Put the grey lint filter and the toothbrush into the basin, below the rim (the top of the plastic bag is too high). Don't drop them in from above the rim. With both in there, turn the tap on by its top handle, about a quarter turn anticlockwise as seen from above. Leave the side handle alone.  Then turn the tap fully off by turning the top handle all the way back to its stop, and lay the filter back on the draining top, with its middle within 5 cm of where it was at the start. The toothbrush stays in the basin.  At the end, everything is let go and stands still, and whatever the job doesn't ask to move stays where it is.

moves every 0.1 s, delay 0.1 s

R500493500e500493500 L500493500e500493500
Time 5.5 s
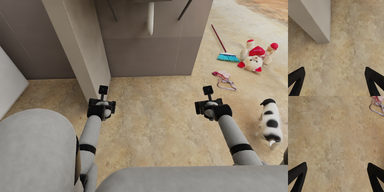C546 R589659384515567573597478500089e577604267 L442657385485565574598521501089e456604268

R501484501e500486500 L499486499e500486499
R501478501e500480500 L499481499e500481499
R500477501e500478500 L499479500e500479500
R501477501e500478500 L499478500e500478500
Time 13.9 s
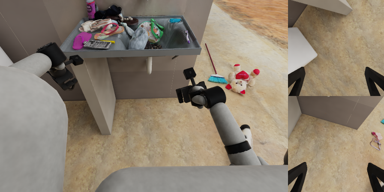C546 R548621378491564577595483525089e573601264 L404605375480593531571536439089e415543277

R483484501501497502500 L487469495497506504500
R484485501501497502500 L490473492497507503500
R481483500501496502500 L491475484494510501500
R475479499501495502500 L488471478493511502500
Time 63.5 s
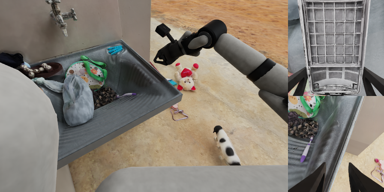C547 R513588388441565548563500578033e589561297 L403593301517598503528498404079e422499225

L481496479501501501490
L480498475501503500490
L475498468501502500490
L480497477
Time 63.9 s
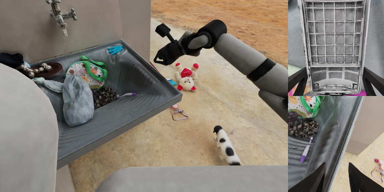C547 R513588388441565548563500578033e589561297 L396593291518598504524499403079e425497222

L486507483500501500490e501497504
L489514487e497499509
L490517484499501500490
L491513487
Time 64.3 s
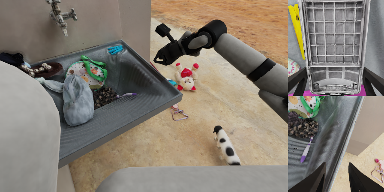C547 R513588388441565548563500578033e589561297 L391596284517598505523500403079e425497223

L495507493
L498508498
L500509500
L500510499
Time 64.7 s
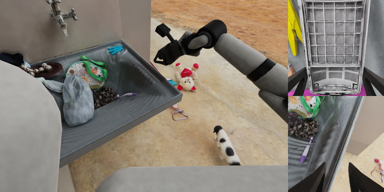C547 R513588388441565548563500578033e589561297 L389599282517598505524501403079e424497224

L499508499
L498508500
L499508499
L500508499
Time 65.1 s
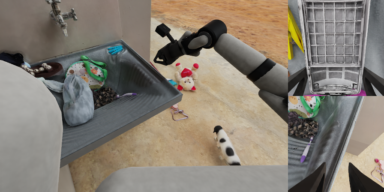C547 R513588388441565548563500578033e589561297 L389602282517598505523501403079e423498225

L498504499
L498502499
L498500499
L498500499
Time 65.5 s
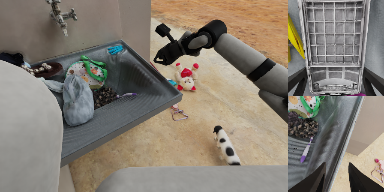C547 R513588388441565548563500578033e589561297 L389604282517598505523501403079e423499226

L498500499
hold
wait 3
L499500500500501500514
L499500500500501500512
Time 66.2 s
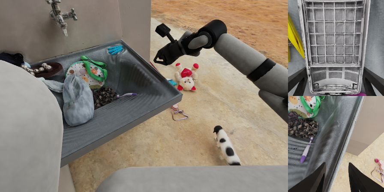C547 R513588388441565548563500578033e589561297 L389604282517598504523500403080e423499226

L500499500500500500510
L502499500
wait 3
L501491500
L501483501
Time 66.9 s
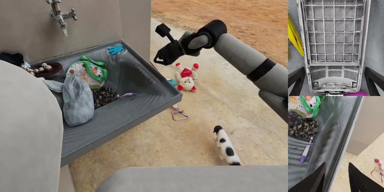C547 R513588388441565548563500578033e589561297 L388604281517598504523500403088e423499226

L501472500500501499500
L498463499501500498500
L498460494502499494500
L499459491502499492500
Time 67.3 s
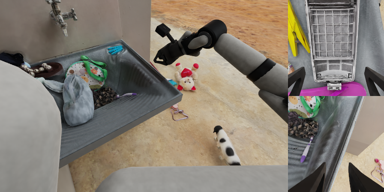C547 R513588388441565548563500578033e589561297 L390595281521598504522500402088e425497223

L497455488503499490500
L499451487504500487500
L497469490502500492500
L497487497
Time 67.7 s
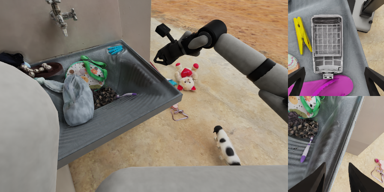C547 R513588388441565548563500578033e589561297 L390579276537593508522500403088e428495220

L500497501
L500497501
L500498501
L500498501
L500497501
L500498501
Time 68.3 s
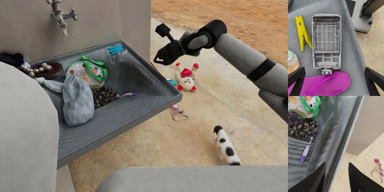C547 R513588388441565548563500578033e589561297 L389577276537592509523500403088e428494219

hold
hold
hold
hold
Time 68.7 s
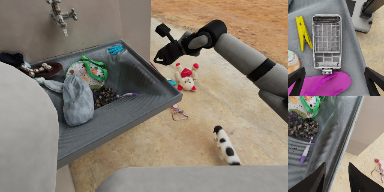C547 R513588388441565548563500578033e589561297 L389577276537593509523500403088e428494219

hold
hold
hold
hold
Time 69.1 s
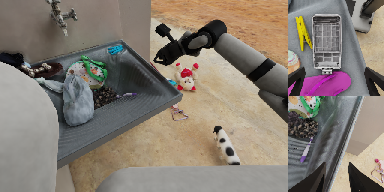C547 R513588388441565548563500578033e589561297 L389577276537593509523500403088e428494219

hold
hold
hold
hold
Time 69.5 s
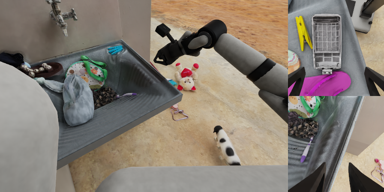C547 R513588388441565548563500578033e589561297 L389577276537593509523500403088e428494219

done
